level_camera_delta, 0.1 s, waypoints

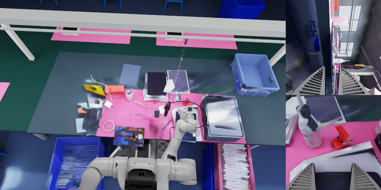R 365 1351 614, 10 75 66, 99 0 -15, 82. L -179 1393 306, 60 1 80, 1 -100 0, 30. Camera 1400, 1 87 50, 100 -1 0

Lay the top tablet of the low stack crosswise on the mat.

R503504484499500499499 L500500500500500500501
